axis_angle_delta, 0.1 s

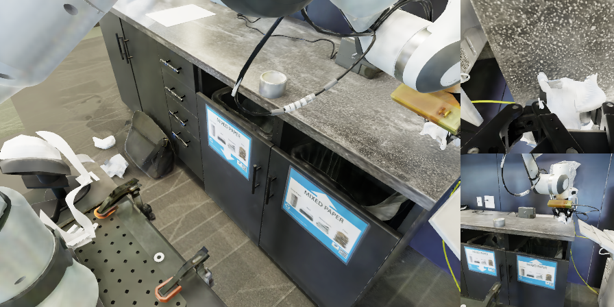R 801 -245 58, 36 -10 -93, 24 97 -1, 45. Camera 86 -315 480, 49 55 -68, 74 -67 0

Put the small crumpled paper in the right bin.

position: -2.0 0.6 0.8; rotation: 0.42 0.91 0.00 2.1; gripper: 0.6
